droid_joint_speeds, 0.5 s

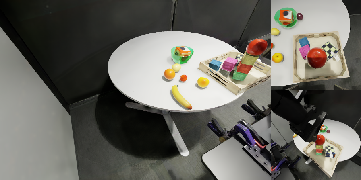R joints -50 94 90 -57 -27 -38, 281 -251 287, 63 -5 -77, -8 -100 -1, 74. Camera 37 514 559, 67 -23 -71, -40 -91 -8

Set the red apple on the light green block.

done
